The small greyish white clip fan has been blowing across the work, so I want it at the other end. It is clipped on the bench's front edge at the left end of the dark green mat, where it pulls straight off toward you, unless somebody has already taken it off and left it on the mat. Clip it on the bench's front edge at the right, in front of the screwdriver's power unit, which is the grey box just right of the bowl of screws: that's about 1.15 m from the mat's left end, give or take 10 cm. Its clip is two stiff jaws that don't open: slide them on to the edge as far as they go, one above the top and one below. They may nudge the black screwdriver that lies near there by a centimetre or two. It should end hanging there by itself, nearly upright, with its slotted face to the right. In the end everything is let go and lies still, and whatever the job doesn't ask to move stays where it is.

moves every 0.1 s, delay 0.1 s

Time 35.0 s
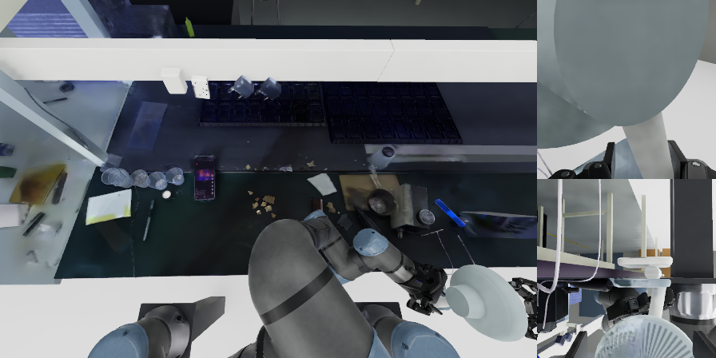C565 R669671235404519522478500402088 L633675232577539449441510420048

L500501510
L500500511500501499490
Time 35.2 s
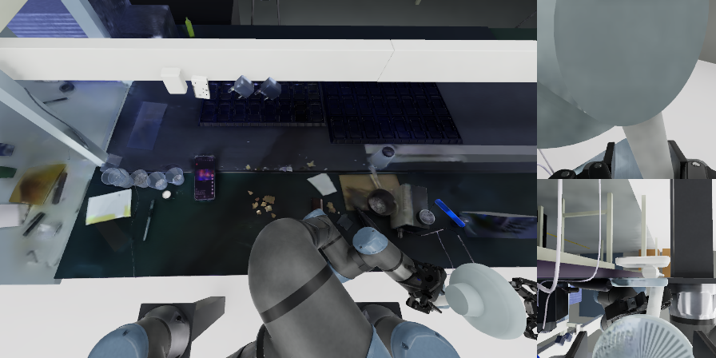C565 R669671235404519522478500402088 L633675233577539449441510420048

L500501511
L499501512
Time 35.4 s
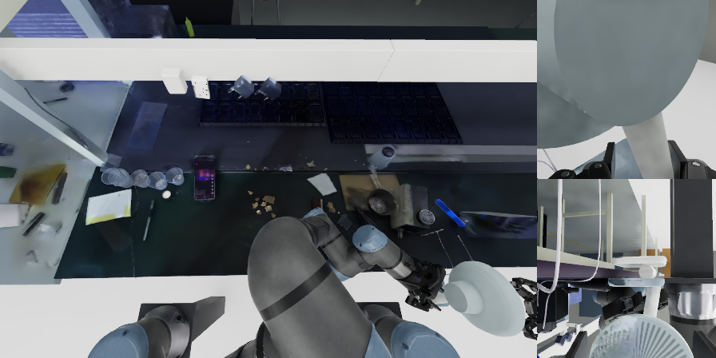C565 R669671235404519522478500402088 L633675235577539449441510420048

L499501513
L499501515
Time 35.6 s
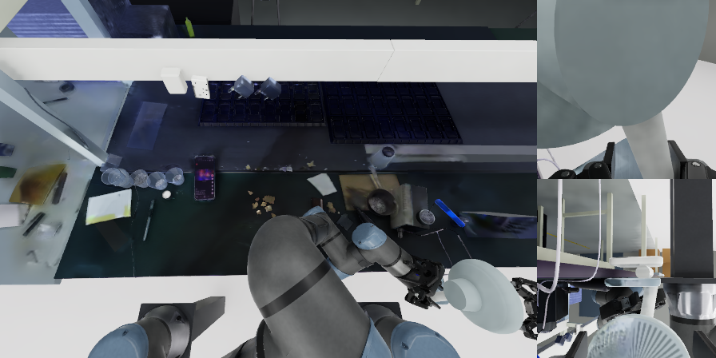C565 R669671235404519522478500402088 L633675236577538449441511420048

L499501516
L499501517501500501490
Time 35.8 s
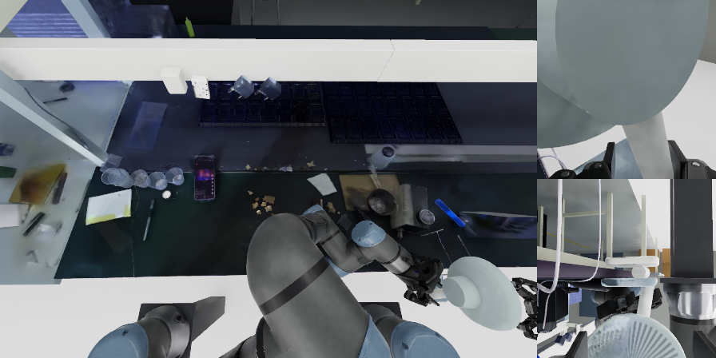C565 R669671235404519522478500402088 L633675238577538448441511420048

L499501518
L499501517
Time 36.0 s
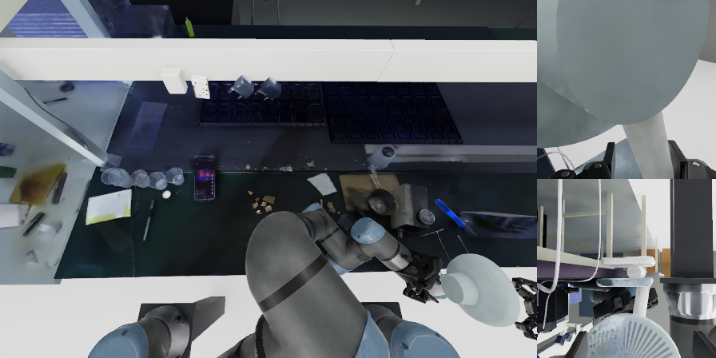C565 R669671235404519522478500402088 L633675240577538448441511420048

L500501518
L500500517
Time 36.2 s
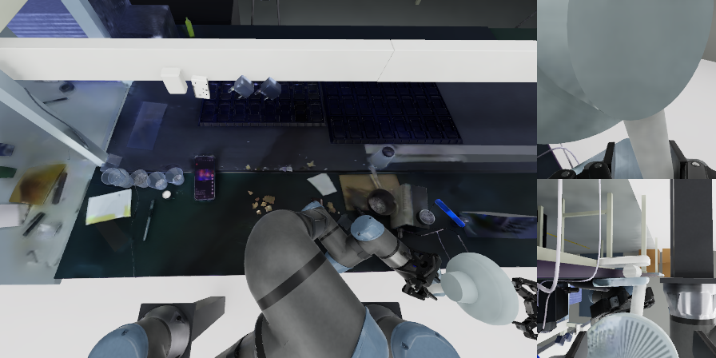C565 R669671235404519522478500402088 L632676241576539448440511420048

L500500516
L500500514
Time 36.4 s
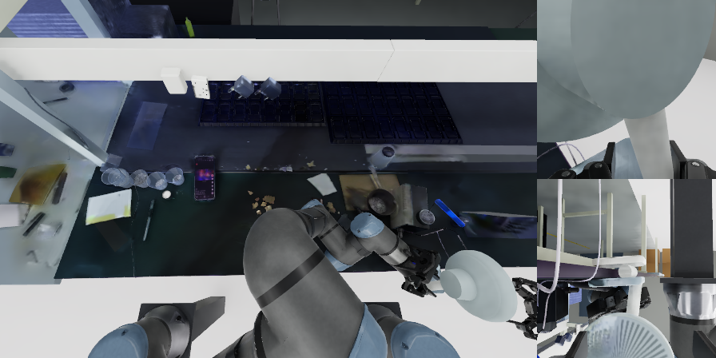C565 R669671235404519522478500402088 L632676243576539448440511420048

L499500512
L499500512
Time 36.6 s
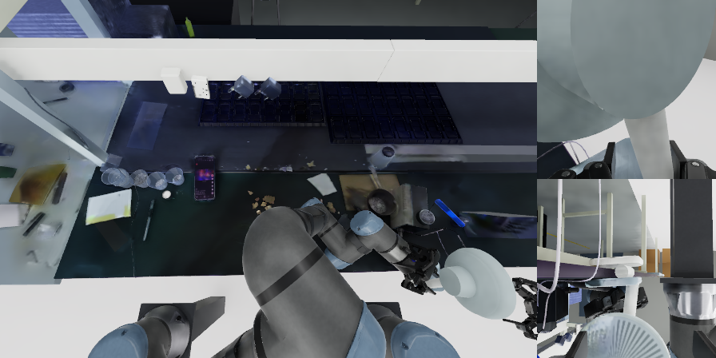C565 R669671235404519522478500402088 L632676245576539448440511421048

L499501512
L499501511
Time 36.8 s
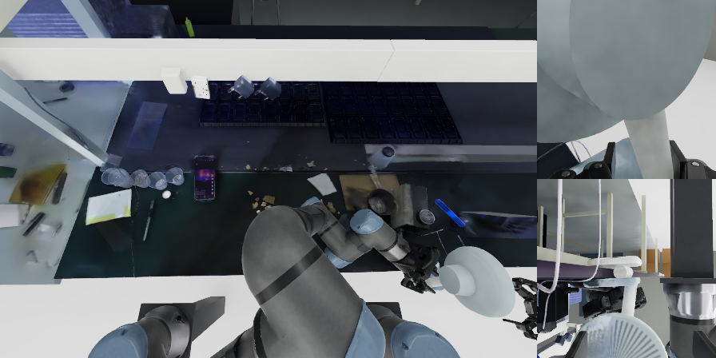C565 R669671235404519522478500402088 L632675245576539448440511421048

L500501509
L500500500500500500490
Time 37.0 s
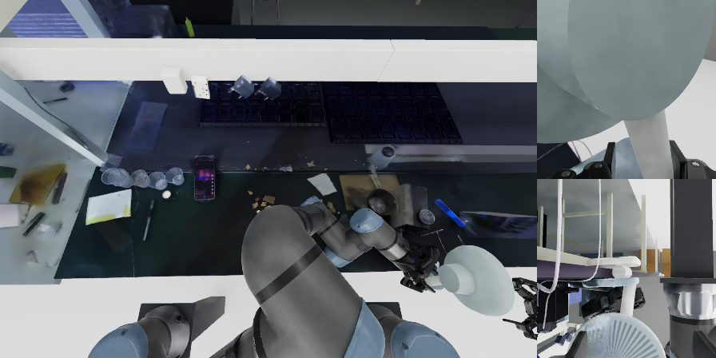C565 R669671235404519522478500402088 L632675246576539448440511421048

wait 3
L501501501498498500490
L501502501497497501490
L501502501497497501490
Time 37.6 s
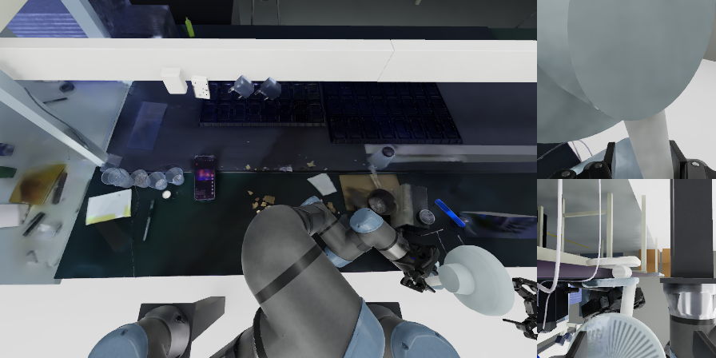C565 R669671235404519522478500402088 L632675246576539448440511420048

L501502501497497501490
L500502504
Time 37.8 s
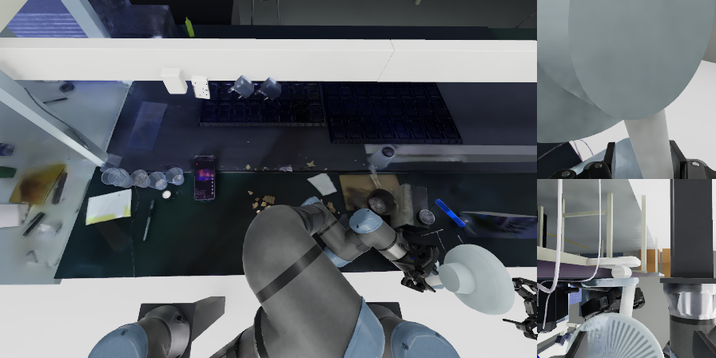C565 R669671235404519522478500402088 L633675246577538449442510419048

L500502508
L500502508
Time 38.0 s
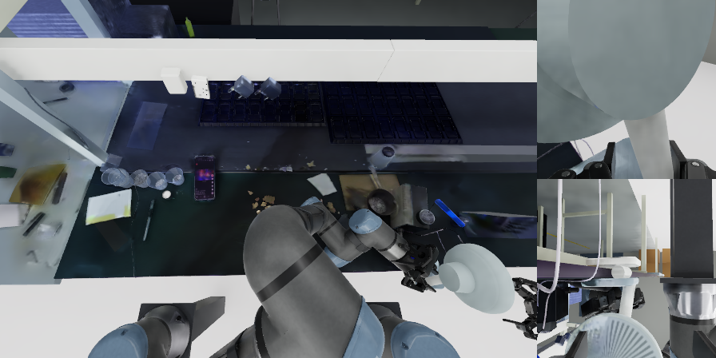C565 R669671235404519522478500402088 L633675246577538449442509419048

L499502507
L499502505
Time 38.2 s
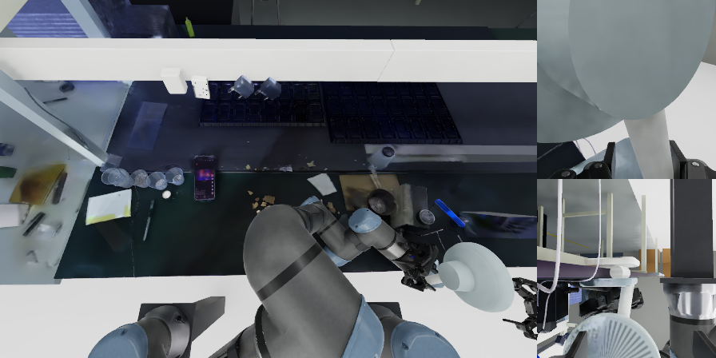C565 R669671235404519522478500402088 L633675247577537449442509419048

L499502504
L499502504
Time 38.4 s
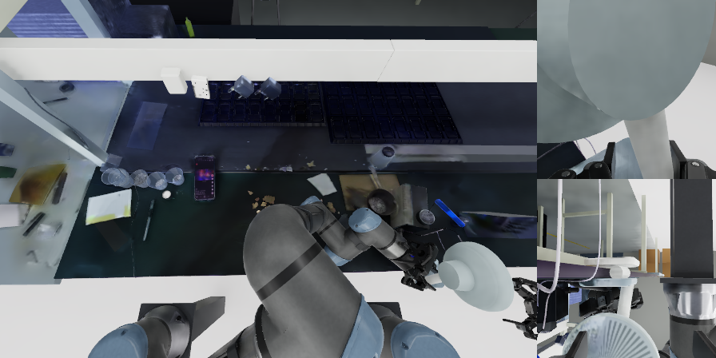C565 R669671235404519522478500402088 L633675247577537449442508419048

L499502504
L499502504
L499502504
L499502504
L499502504
L499502504
L500502504
L500502504
L500502503500500501519
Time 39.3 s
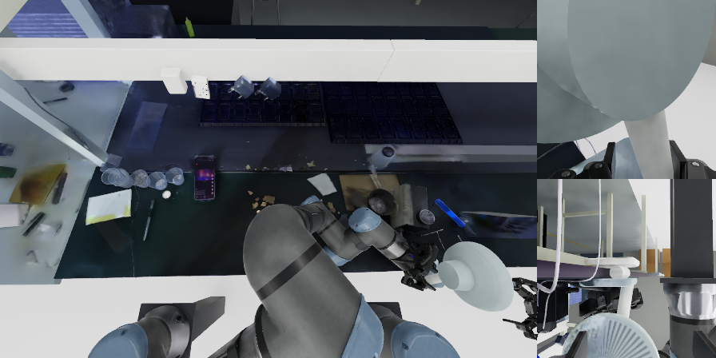C565 R669671235404519522478500402088 L633675247577537449442508419048

L500501502500500500519
L495499505500500500519
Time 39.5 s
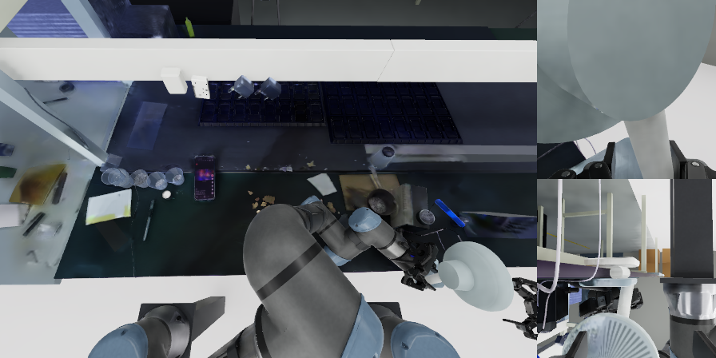C565 R669671235404519522478500402088 L633675247577537448442508419048

L490497508500500500519
L482493514500499500518
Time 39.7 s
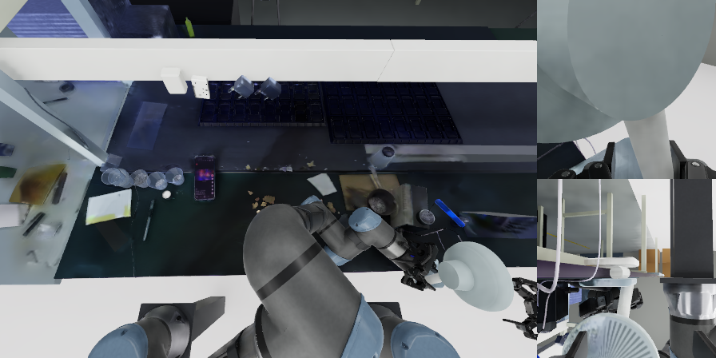C565 R669671235404519522478500402088 L632676248577537449442509419062

L474487515
L467480521
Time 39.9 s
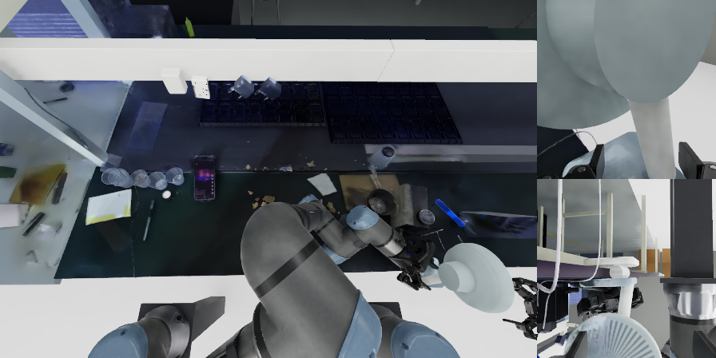C565 R669671235404519522478500402088 L630675250577537449442509419066

L461475524
L461470524500500500508
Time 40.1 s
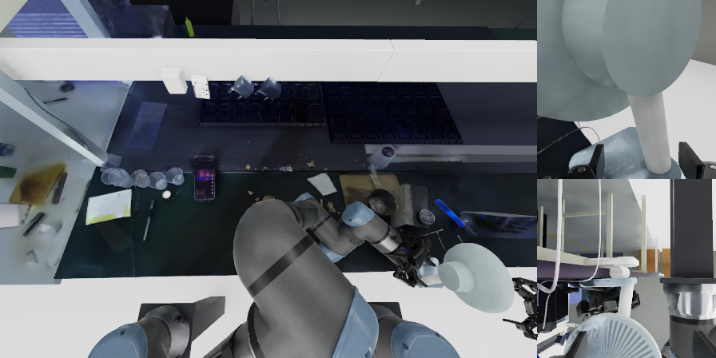C565 R669671235404519522478500402088 L626672253578537449443509419066

L462466523500500500508
L468466519500500500515
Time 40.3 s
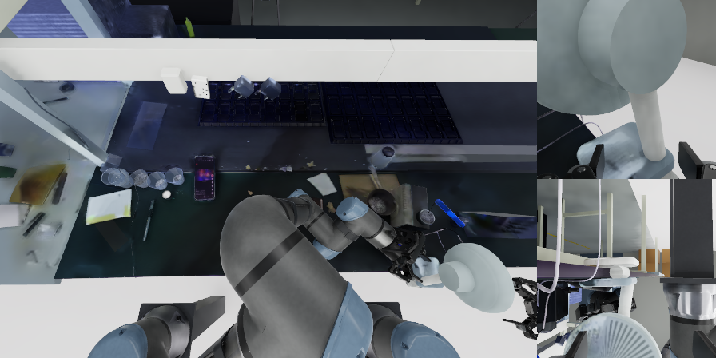C565 R669671235404519522478500402088 L621669256578537449443509419066

L473467516500500500515
L479471512500500500517
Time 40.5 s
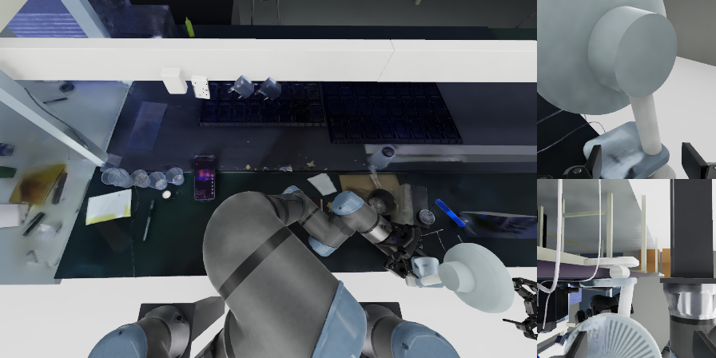C565 R669671235404519522478500402088 L618666258578537449443509419073

L483475509499500500514
L489482506499501500510
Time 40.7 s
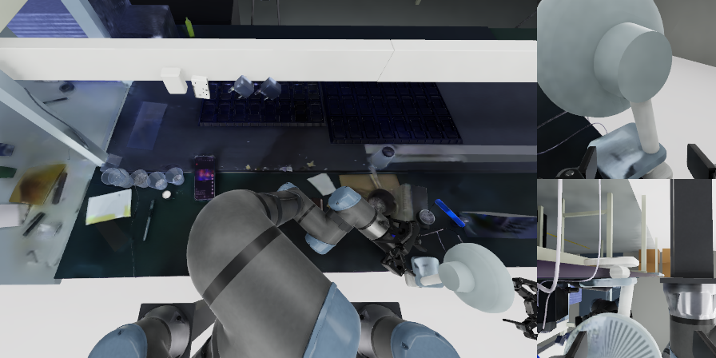C565 R669671235404519522478500402088 L616662259578537449443509419080

L493488503499501500507
L496493501
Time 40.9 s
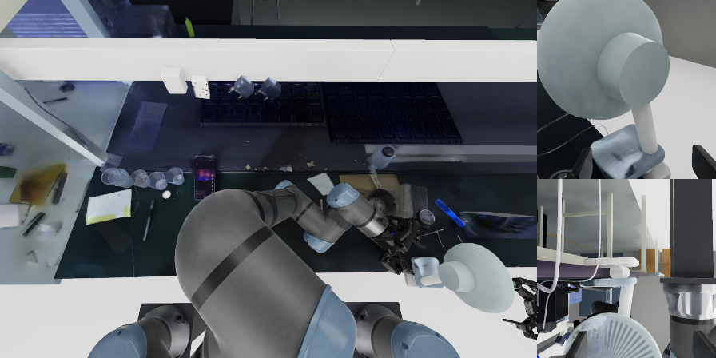C565 R669671235404519522478500402088 L614660260578537449442509419087

L498496500
L498498500
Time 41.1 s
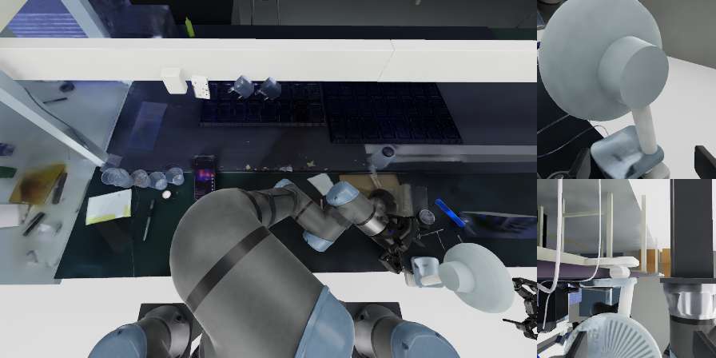C565 R669671235404519522478500402088 L614659261577537449442509419088

L499498499
hold
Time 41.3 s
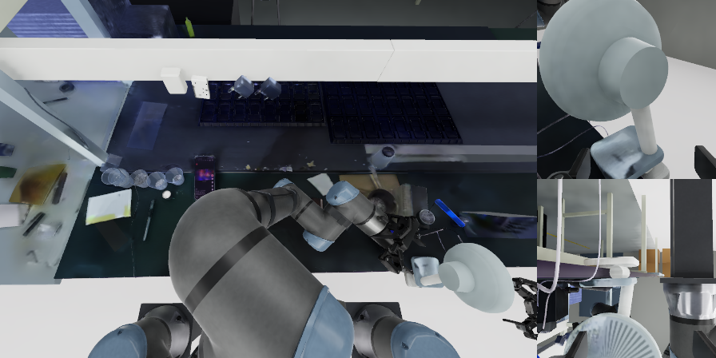C565 R669671235404519522478500402088 L614659261577537449442508419088

hold
hold
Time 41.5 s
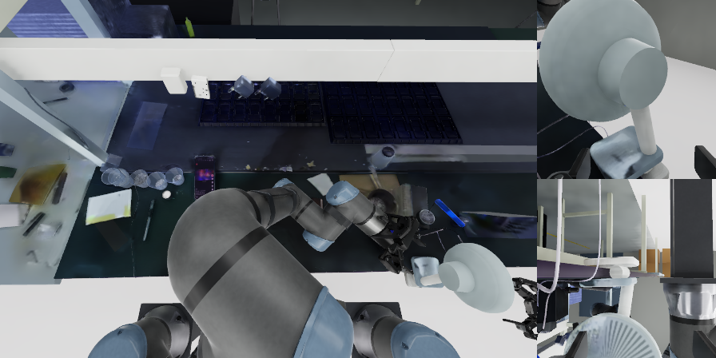C565 R669671235404519522478500402088 L613659260577537448442508419088

hold
hold
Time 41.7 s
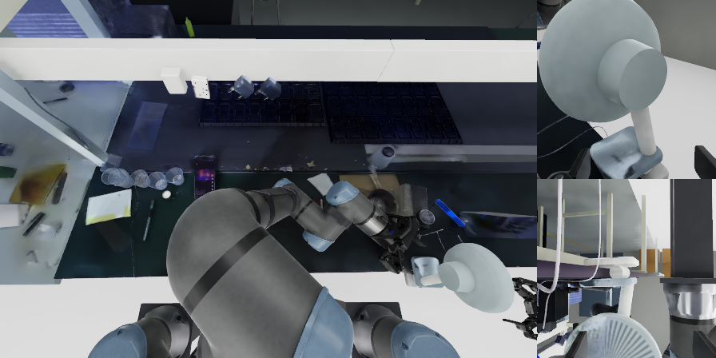C565 R669671235404519522478500402088 L613658260577537448442508419088

hold
hold
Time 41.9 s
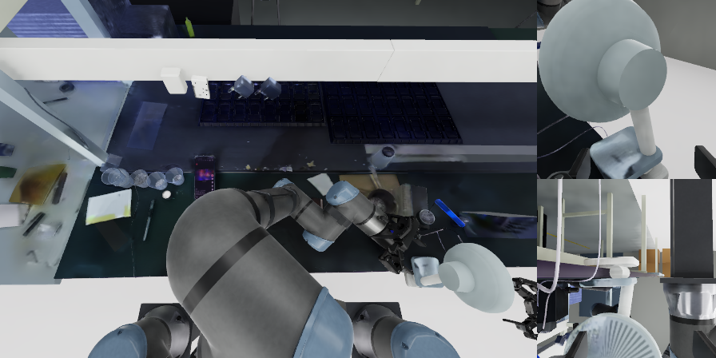C565 R669671235404519522478500402088 L613658260577537448442508419088

hold
hold
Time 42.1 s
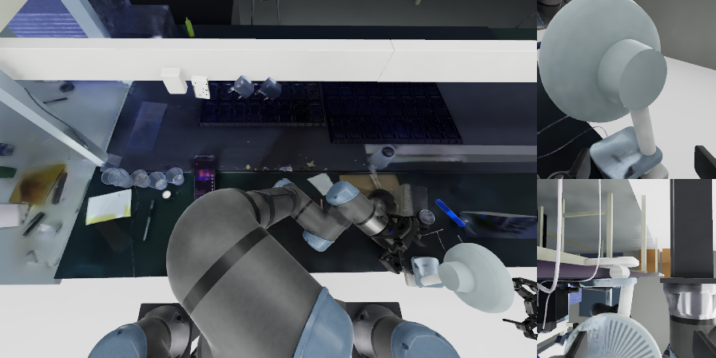C565 R669671235404519522478500402088 L613658260577537448442508419088

hold
hold
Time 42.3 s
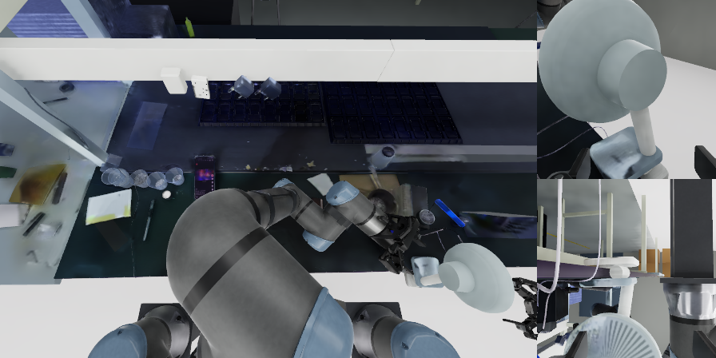C565 R669671235404519522478500402088 L613658260577537448442508419088

hold
hold
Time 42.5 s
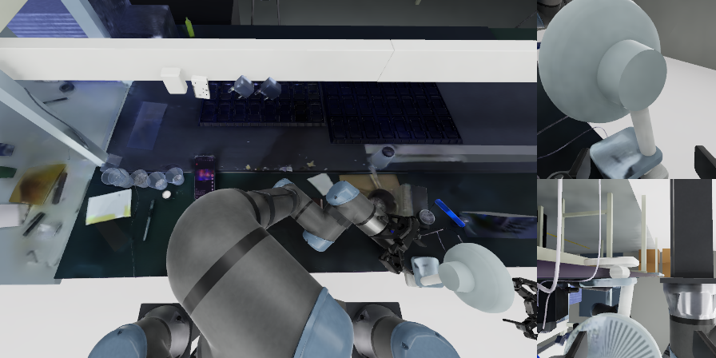C565 R669671235404519522478500402088 L613658260577537448442508419088

hold
hold
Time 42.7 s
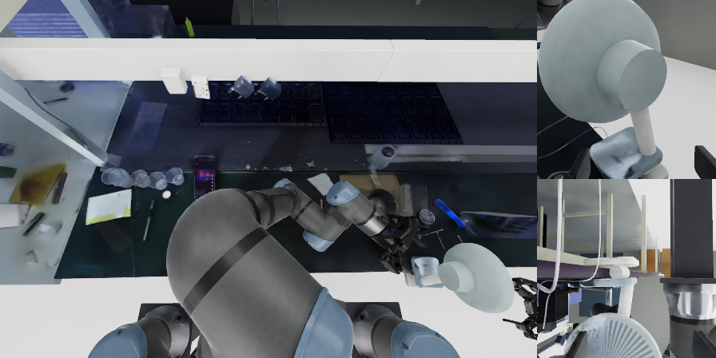C565 R669671235404519522478500402088 L613658260577537448442508419088

done
